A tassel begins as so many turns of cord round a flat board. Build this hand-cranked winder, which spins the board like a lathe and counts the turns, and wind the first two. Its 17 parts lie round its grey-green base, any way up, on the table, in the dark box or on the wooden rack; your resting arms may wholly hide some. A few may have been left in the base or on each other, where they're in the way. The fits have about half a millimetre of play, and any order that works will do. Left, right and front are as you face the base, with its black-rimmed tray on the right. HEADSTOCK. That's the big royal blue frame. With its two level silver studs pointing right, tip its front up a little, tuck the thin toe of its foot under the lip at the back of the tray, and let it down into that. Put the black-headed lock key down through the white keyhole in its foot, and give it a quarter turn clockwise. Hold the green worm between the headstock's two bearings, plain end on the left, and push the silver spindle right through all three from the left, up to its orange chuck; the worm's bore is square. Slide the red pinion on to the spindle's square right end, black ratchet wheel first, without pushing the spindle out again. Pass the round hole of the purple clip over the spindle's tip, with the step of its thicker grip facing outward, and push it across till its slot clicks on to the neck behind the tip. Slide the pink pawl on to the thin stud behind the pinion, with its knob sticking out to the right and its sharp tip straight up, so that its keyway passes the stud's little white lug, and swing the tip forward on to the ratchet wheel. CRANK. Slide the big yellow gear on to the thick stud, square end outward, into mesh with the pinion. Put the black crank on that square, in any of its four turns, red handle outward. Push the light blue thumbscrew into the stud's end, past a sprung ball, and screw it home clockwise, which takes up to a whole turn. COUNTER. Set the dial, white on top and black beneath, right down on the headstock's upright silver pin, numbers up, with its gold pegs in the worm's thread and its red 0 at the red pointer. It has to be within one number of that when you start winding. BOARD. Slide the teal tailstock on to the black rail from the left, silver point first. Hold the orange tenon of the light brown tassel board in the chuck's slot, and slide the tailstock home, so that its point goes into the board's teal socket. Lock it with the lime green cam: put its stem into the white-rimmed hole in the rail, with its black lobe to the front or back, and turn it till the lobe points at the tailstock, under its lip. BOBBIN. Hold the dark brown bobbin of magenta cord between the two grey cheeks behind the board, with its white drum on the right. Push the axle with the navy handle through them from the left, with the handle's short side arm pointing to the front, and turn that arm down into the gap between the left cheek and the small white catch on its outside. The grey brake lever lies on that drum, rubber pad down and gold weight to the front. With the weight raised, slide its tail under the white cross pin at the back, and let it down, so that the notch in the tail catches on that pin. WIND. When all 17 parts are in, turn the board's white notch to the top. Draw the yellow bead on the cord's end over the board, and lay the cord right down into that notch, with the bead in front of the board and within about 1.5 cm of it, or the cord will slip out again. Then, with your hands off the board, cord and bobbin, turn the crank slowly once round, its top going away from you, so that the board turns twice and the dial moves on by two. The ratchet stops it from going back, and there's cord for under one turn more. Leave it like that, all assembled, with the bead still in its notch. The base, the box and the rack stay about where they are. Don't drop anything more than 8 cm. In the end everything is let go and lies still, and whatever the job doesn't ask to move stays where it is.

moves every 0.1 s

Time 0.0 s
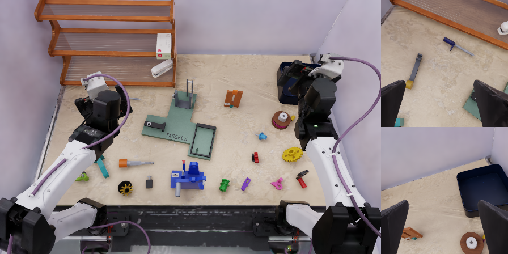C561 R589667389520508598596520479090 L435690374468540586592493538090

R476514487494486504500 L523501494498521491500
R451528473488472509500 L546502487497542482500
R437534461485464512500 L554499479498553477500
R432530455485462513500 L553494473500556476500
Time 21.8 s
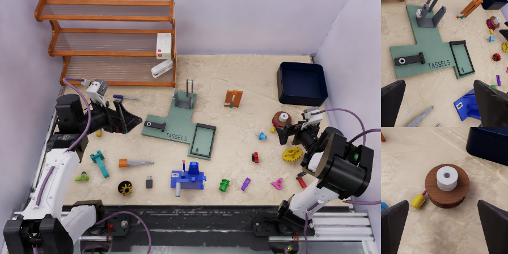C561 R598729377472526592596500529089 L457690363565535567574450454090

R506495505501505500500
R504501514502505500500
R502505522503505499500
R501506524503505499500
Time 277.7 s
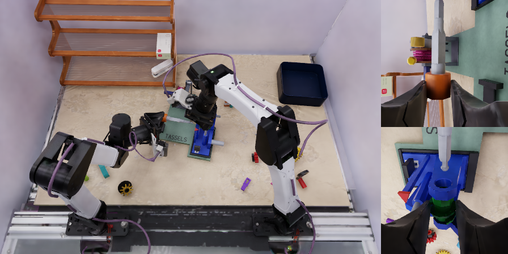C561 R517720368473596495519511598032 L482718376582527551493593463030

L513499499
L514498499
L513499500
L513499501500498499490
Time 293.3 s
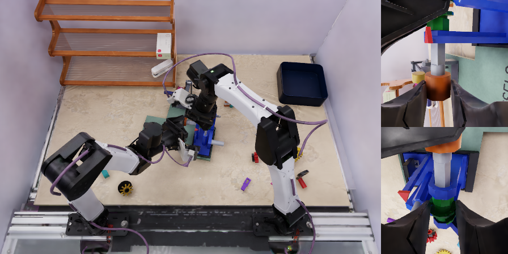C561 R517719368473596494519511598032 L500718372573531561492593463030

L508500499
L510500499
L510500498
L511500498
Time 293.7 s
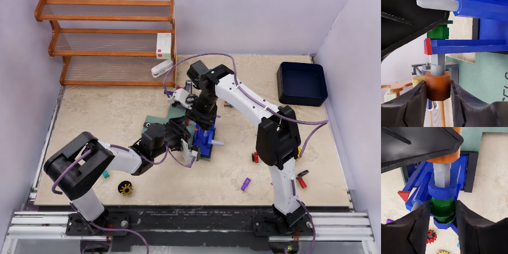C561 R517719368473596495519510598032 L502718371572531562491593464030

L508500498
L506500499
L504500499
L503500499
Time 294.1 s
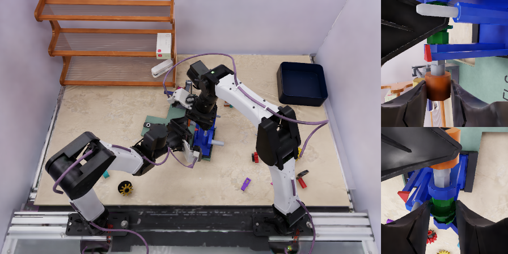C561 R517719368473596496520510598032 L503718371572531562491593464030

L503500499
L503500500
L503500500
L503500500
hold
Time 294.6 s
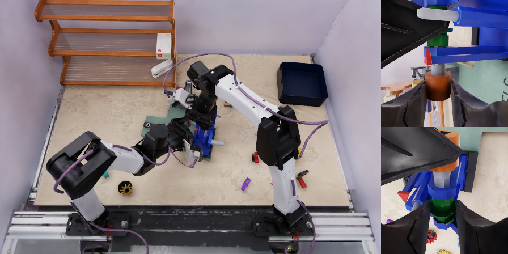C561 R517720368473596496520510598032 L504718371572531562491593463030

hold
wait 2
R500500500500499500514
R500500500500499500511
R500500500500499500511
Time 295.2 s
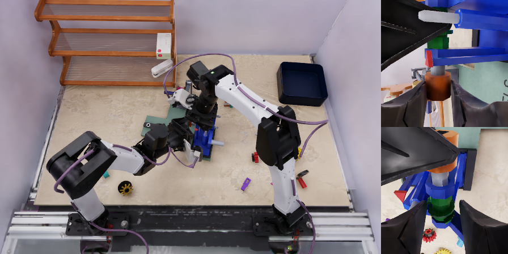C561 R517720368475597496520509598042 L504718371573531561492593463030

R498499499
R497498499
R497499499
R500492497498500501500
R502485494497500500500
R500472497499500501500
R497461499
